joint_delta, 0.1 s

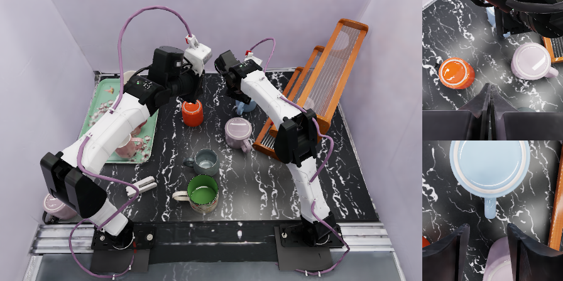R joints 30 135 132 -64 32 52, 489 -99 131, 55 -30 -78, -47 -88 0, 46. L joints -31 94 94 -33 8 5, 387 51 285, 65 -55 -52, -63 -77 1, 0. Camera -126 17 852, 51 0 -86, -1 -100 -1

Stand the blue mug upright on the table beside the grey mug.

R500505503493505503501 L499503499502498502500
